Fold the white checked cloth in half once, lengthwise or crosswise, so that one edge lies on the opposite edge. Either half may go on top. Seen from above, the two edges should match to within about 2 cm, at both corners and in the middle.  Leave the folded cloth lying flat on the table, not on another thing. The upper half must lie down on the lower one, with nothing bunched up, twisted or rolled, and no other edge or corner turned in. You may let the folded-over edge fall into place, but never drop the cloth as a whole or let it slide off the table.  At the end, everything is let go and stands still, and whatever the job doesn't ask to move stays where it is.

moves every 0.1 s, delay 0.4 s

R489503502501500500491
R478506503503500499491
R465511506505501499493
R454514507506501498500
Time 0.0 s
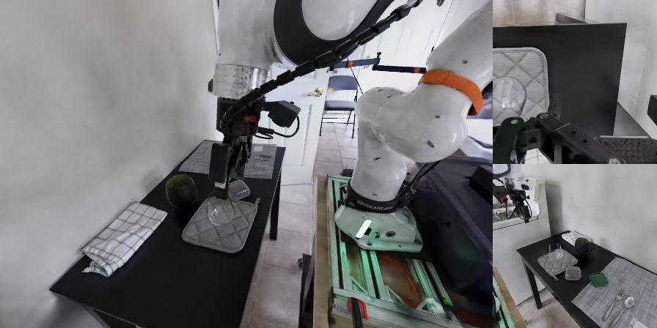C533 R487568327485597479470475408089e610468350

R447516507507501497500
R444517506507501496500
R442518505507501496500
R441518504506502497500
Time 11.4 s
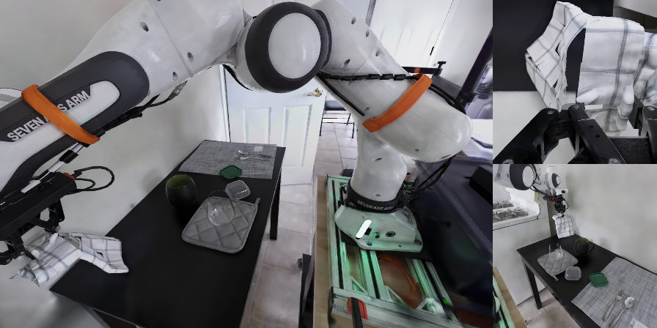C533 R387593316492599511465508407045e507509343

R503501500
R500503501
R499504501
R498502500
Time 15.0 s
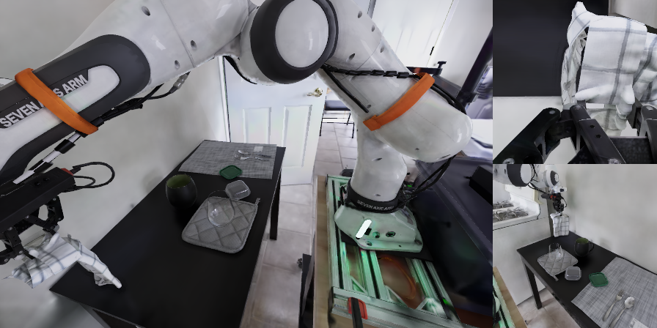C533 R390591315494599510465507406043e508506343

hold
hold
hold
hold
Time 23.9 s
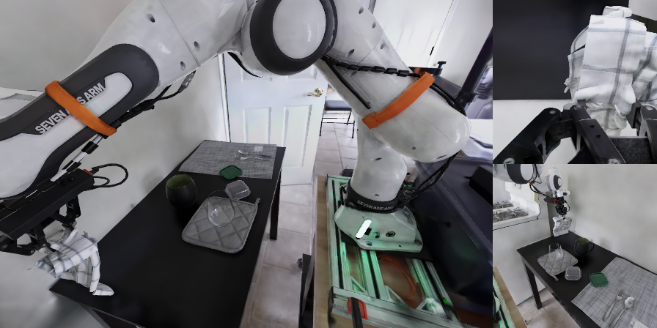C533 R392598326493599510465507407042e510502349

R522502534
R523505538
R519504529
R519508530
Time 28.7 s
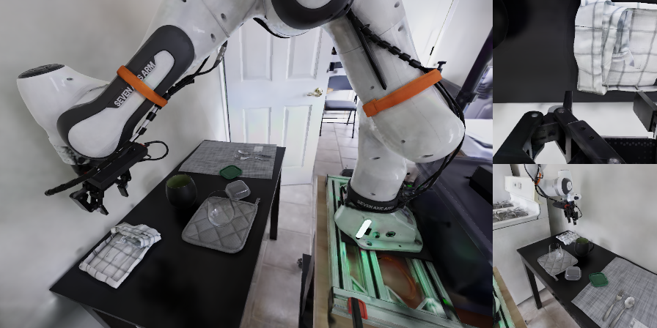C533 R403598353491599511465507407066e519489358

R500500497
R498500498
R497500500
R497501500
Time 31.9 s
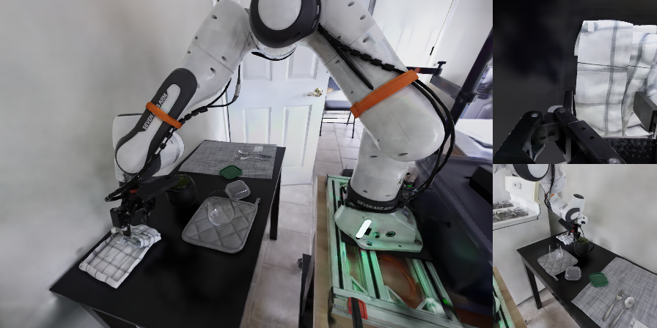C533 R407627354483595474469470410066e514499375

R496506500502500502460
R496504501502500502460
R497503501502500502460
R499504501502500502460
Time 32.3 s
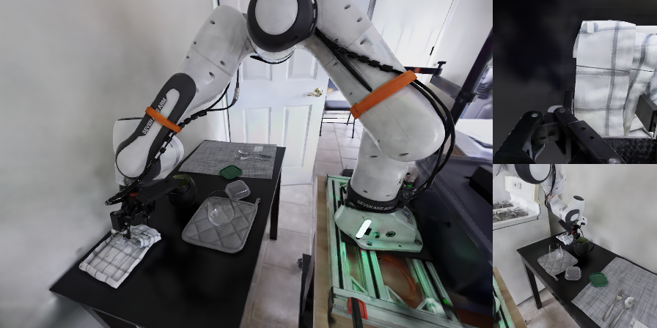C533 R406629353483595474469470410062e513500376

R499504501502500502460
R500504501502500501460
R501504501
R502504501
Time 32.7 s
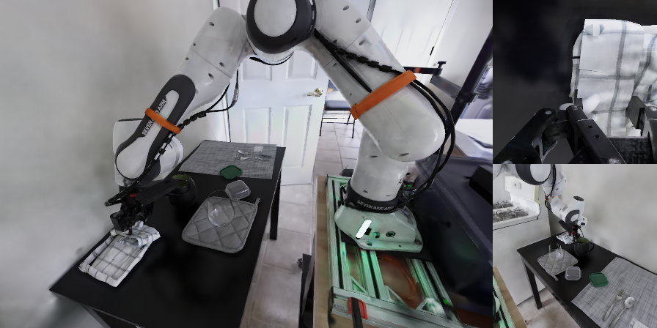C533 R405629353482595474470469410048e513501375

R502503501
R503503501
R503503501
R503503501
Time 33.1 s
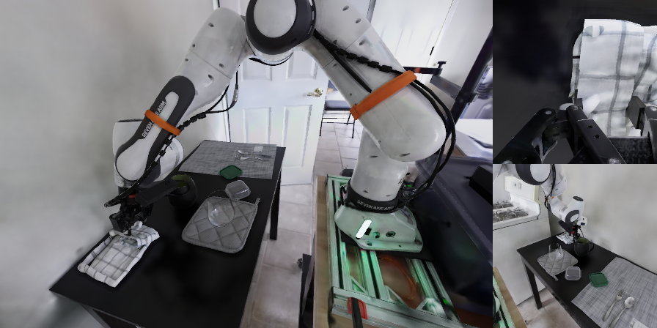C533 R405629353481595475470470409048e513501375

R503503501
R503503501
R503503501
R503503501
R503503501
R503503501
R503497500501500499490
R503491500502500499490
R503484500506501498490
R503477499510501496490
R503469497514502494490
R502462495517503492490
R500459492519504492490
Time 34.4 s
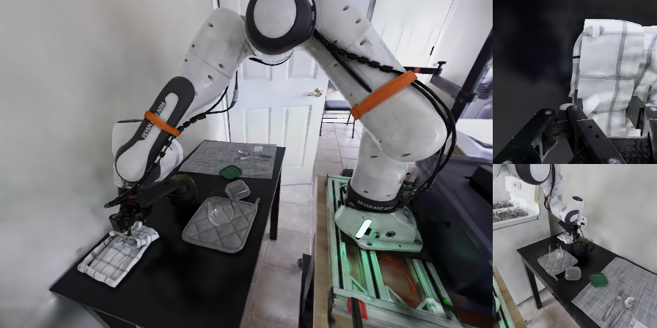C533 R404629353481596477471472409048e513500372

R498459490520504492490
R497467489518504493490
R497475491514504494490
R498482495511504495490
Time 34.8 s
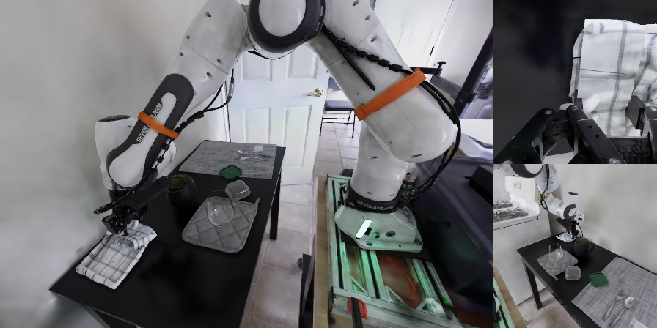C533 R404622349486599492469488406048e513497363

R498487500509504496490
R498490505506503497490
R497493504504503498490
R497495502503503498490
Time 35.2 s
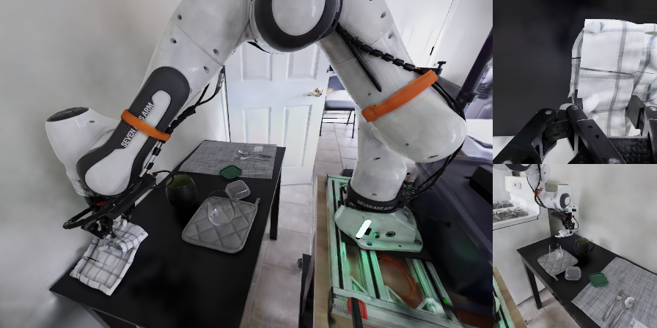C533 R403616344491599505468502405048e513495354

R497496500503503498490
R496496498503502498490
R497495499503502498490
R498495502502502498490
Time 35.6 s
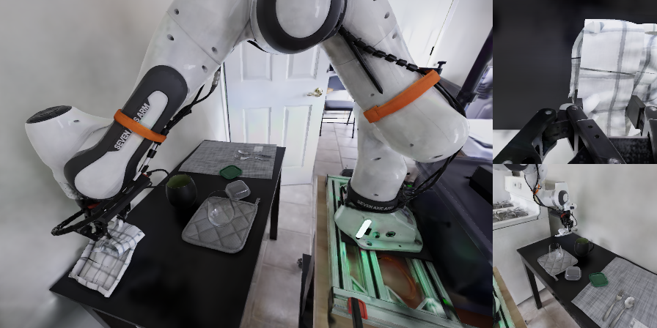C533 R402615343491599507467504406048e513496352

R499495505502503498490
R499496507502503498490
R500496506502503498490
R500496506502503498490
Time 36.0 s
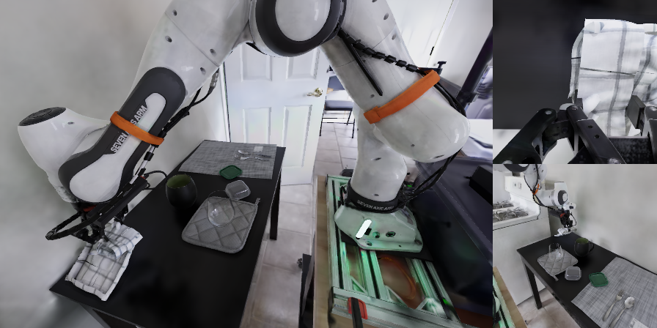C533 R402615341492599508467505406048e513496351

R499496505
R499497503
R499499502
hold
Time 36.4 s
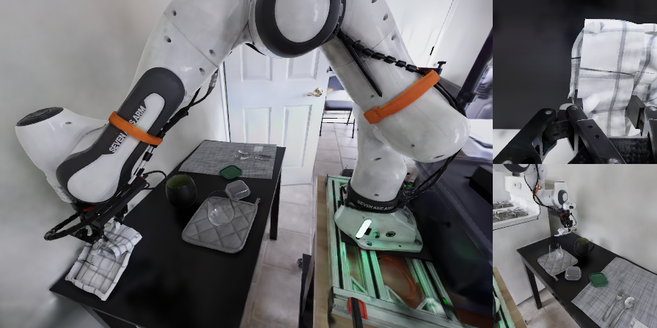C533 R402614342493599509466506406048e513497351

hold
hold
hold
R501499498
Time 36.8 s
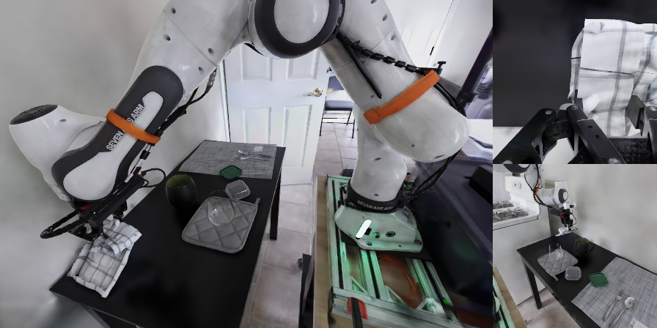C533 R401613342494599510465507407048e512497351

R501499498
hold
hold
hold
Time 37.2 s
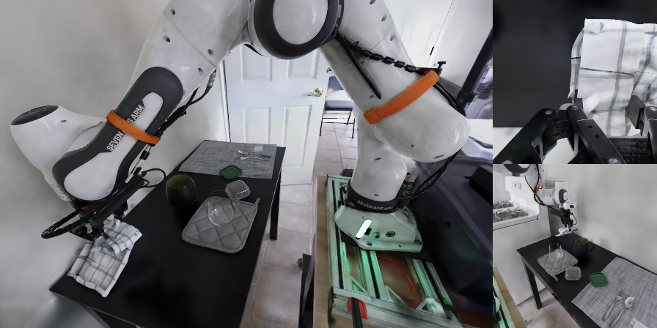C533 R401614343494599510465507407048e512497352

hold
R499491500
R497482499
R495470493
R494460487
R493455476
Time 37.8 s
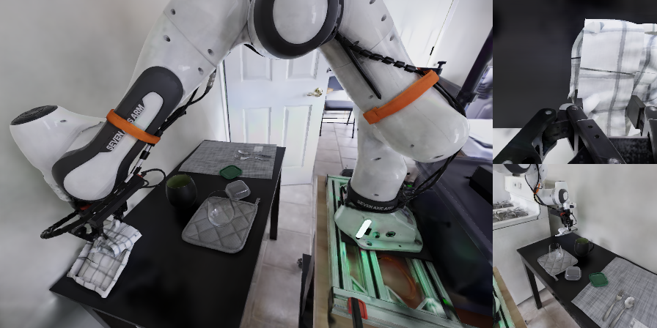C533 R401613342493599510465507407048e512497352

R491454467
R490461460
R489469457
R491480465
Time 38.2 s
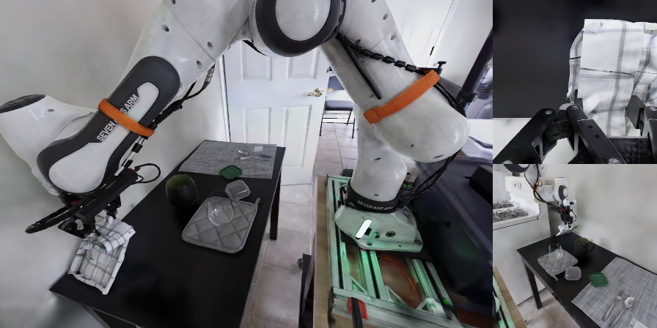C533 R398605340493599510465507407048e513496351

R489488469
R488495473
R487498475
R489500478
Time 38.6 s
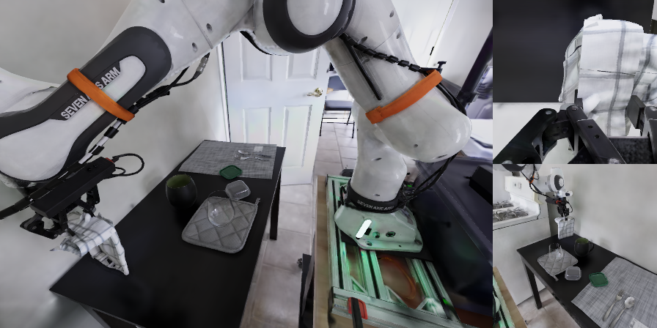C533 R396593327493599510465507406047e513496347

R490500480
R491500482
R492500484
R493500484
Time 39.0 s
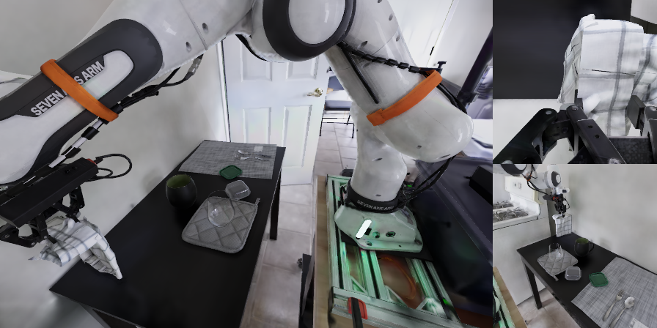C533 R394591322493599510465507407047e512498344

R494501485
R494501485
R494502485
R495502487
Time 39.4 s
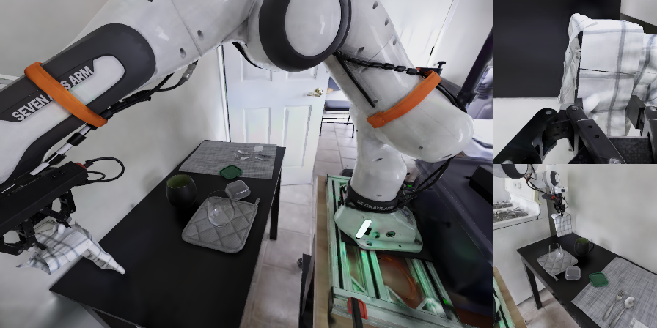C533 R392590318493599510465507407047e511502342

R496502490
R497502492
R498501494
R498501494
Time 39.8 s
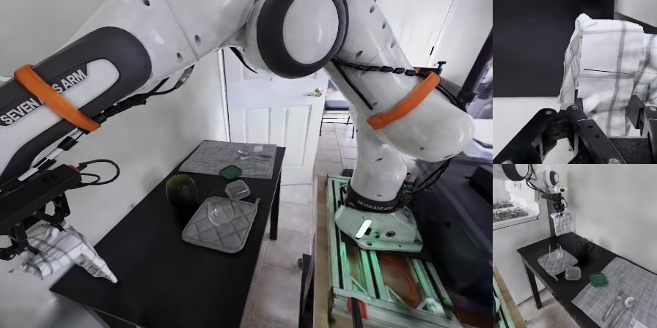C533 R391590316493599510465507407047e510503342

R499501494
R499501494
R499501495
R499501498
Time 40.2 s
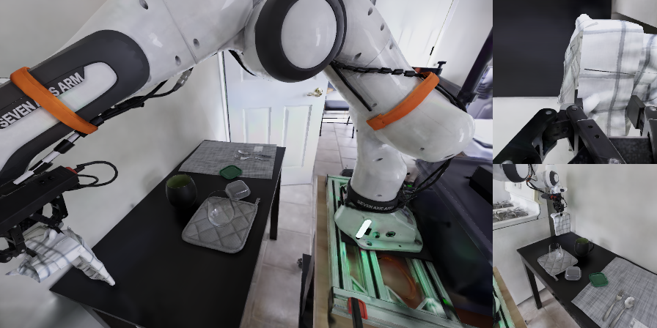C533 R391590316493599510465507407047e509504341

hold
hold
hold
hold
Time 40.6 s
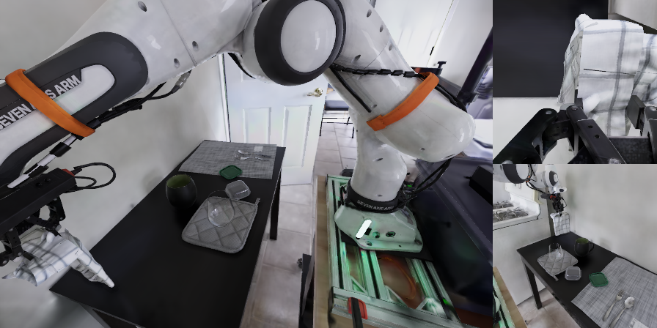C533 R391591314494599510465507407047e509505340

hold
hold
hold
R503510506
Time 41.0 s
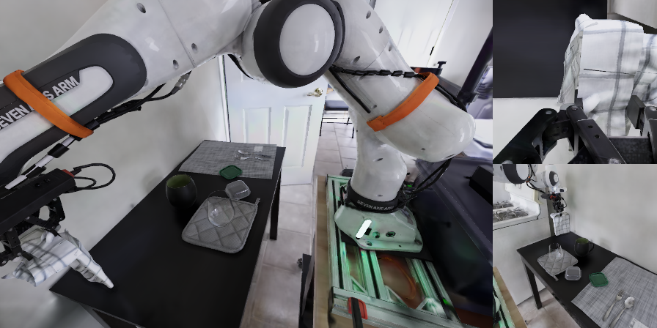C533 R390591314494599510464507407047e509505340

R505520513
R509526525
R512528534
R512521531
R518514535
R522508537
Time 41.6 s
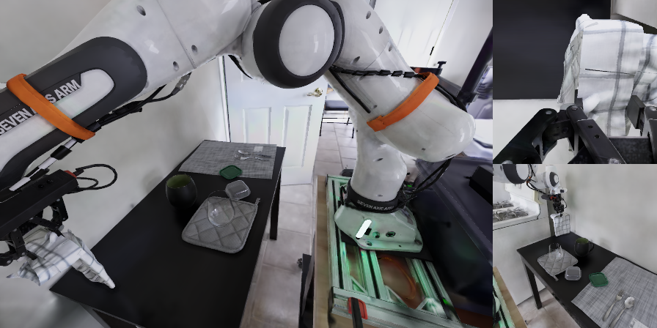C533 R391594317495599511464508407047e509505341

R525503541
R523499532
R525499534
R526501535499498501490
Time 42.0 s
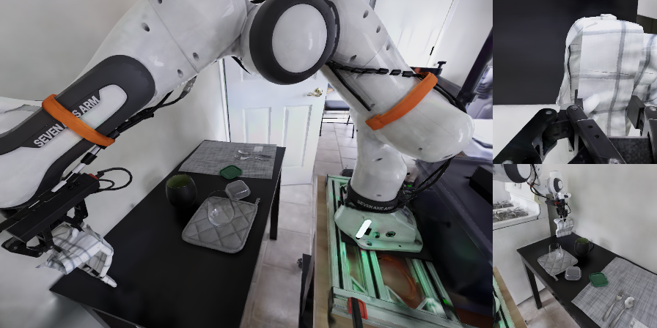C533 R392601327495599511464508407047e509503345

R528503539499497501490
R524502529499498501490
R524506530499498501490
R524510530498498502490
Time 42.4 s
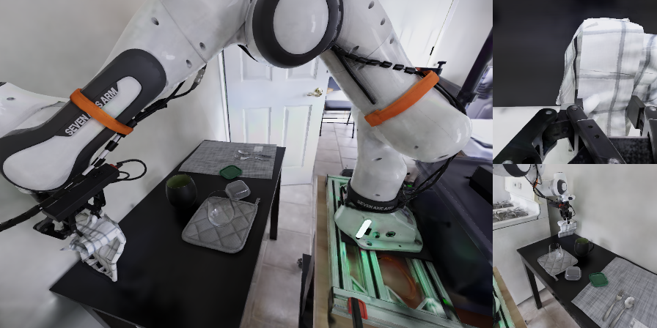C533 R396602338495599511463508407047e511499349

R524512528498498502490
R524516529498498502490
R523516526499498501490
R521516522499497501490
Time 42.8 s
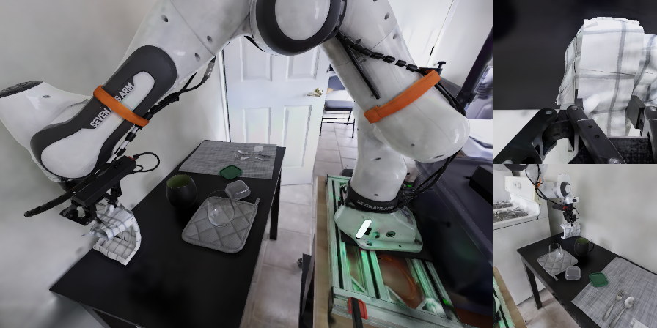C533 R399605349495599511464509407047e514495353

R518511514499497501490
R516509510499497502490
R514507508499498502490
R513506507499498502490
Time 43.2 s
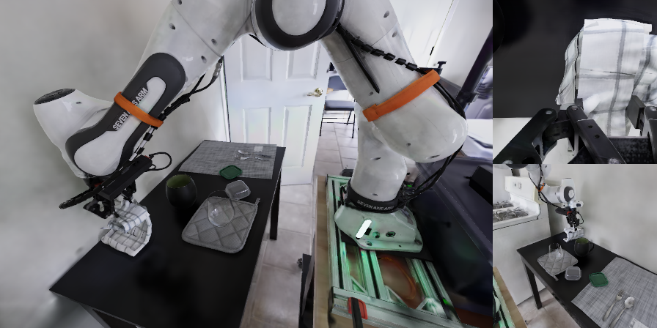C533 R403611359495599511463509407047e514494356

R513505506499498502490
R512505505499498502490
R511504504499498502490
R511504503499498502490
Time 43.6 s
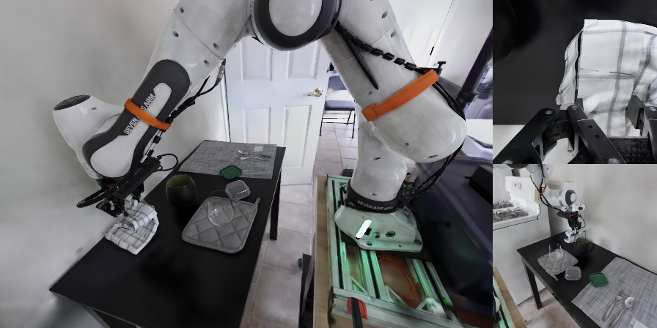C533 R405615363495599511464509407047e514494358

R510504503499497501490
R510504502499497501490
R509503501499498502490
R507502499499498502490
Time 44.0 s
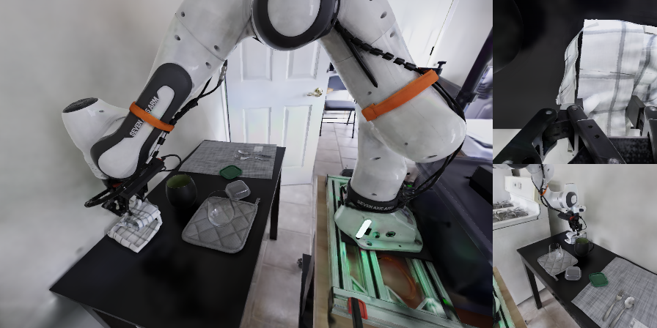C533 R406616365495599511463509407047e514494358

R507501498499498502490
R507500497499498502490
R507500497499498502490
R507500497499498502490
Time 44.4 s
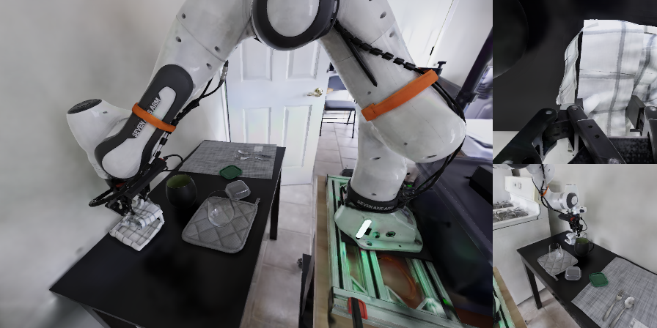C533 R407617366495599511464509407047e514494359

R508500497
R507498498
R506497498
R503497498
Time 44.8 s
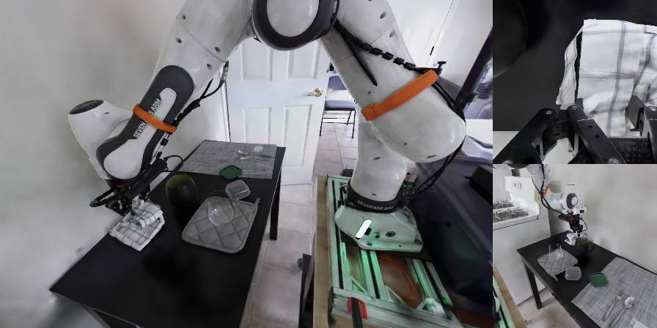C533 R407618366494599511464508407047e515494359

R501498499
hold
hold
R499502501
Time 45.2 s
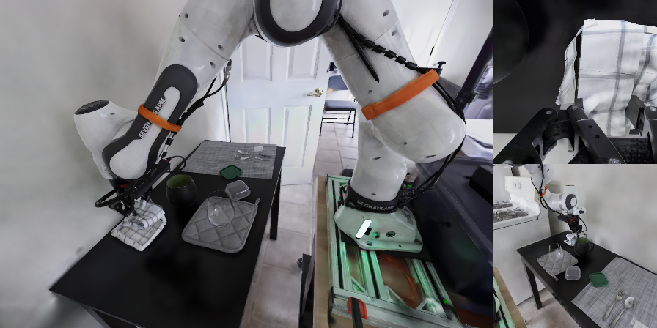C533 R409617366493599510465507407047e516493359

R499502501
R499502501
R498502501
R498502501
R498502501
R498502500
R498502500
R498502500
R498501500
R498501500
R498500500
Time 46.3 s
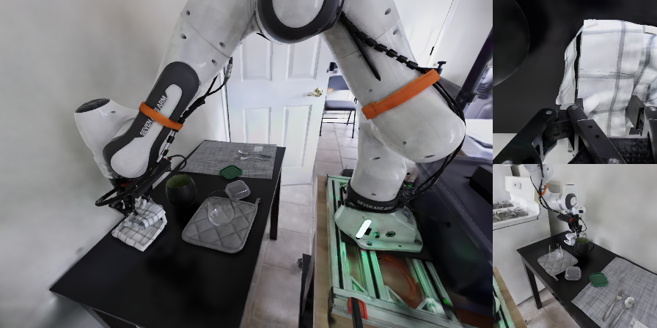C533 R409617366493599510465507406047e516492359

R498500500
R498500500
R496500497
R495500493
R494502487
R494503483
R493507480505501498490
R493511478510502496490
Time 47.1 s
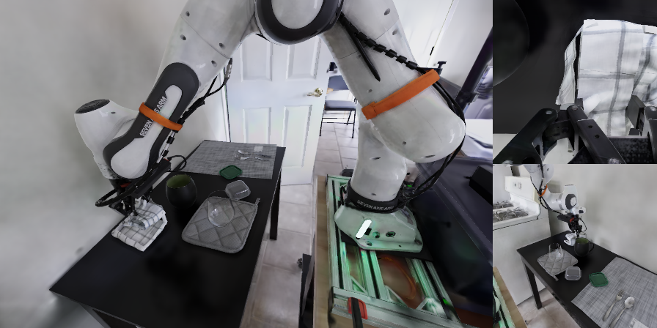C533 R408617365493599510466507406047e516493359

R494515480514503494490
R493517483516503493490
R494516489514503494490
R494516494512503495490
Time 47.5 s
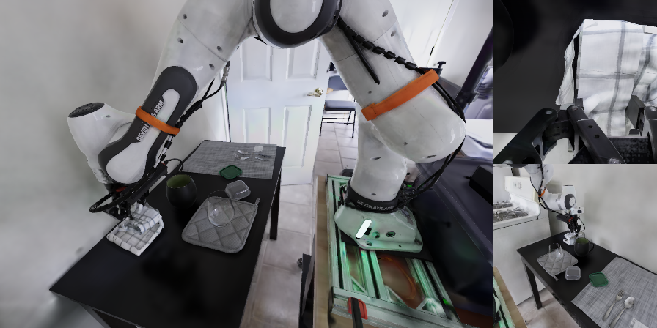C533 R407619360493599512466509406047e514495356

R496512500508503497490
R497508504506502498490
R499503506504502498518
R501499506503502498518
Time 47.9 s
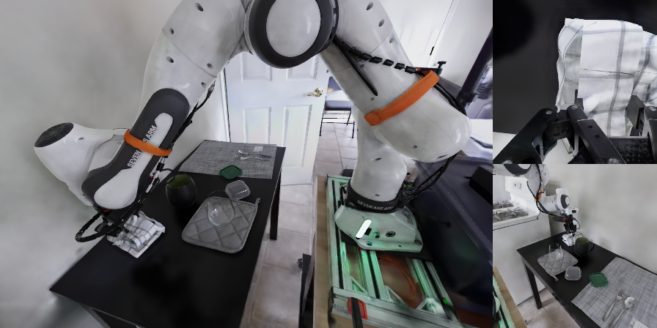C533 R405623354498597524466522409047e510500350

R502497504503502498518
R503498503503502499511
R503498503503501499500
R502499502
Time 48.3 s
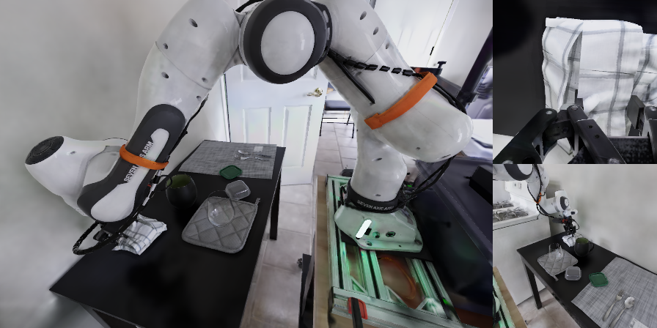C533 R404626354499596527466525409054e508504348

R502499501
hold
hold
hold
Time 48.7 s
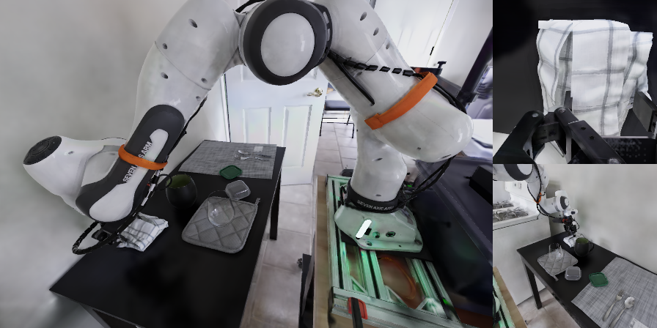C533 R405625354500596529465527410065e508504347

hold
hold
R499501497494500502500
R498503495488499504500
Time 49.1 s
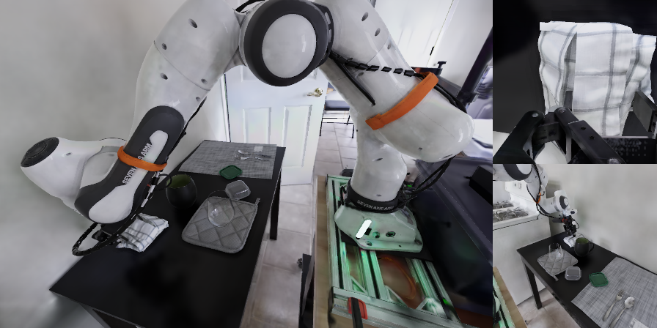C533 R405625355500596530465528411065e508504347

R498505493484499505500
R500506492480498506500
R504504493483497505500
R506502493487497504500
R509496493491498502500
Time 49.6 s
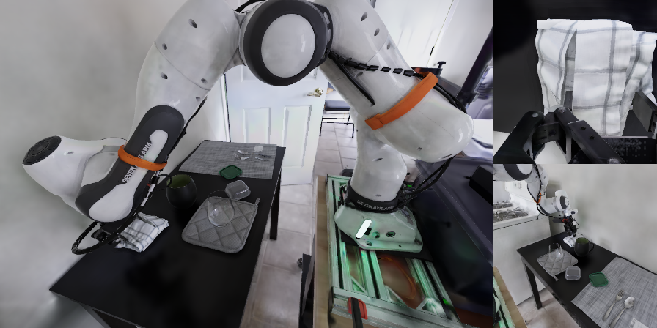C533 R403626354497597523464521409065e508504349

R510492491493498501500
R509480491494498501500
R509469492495498501500
R509453493495498501500
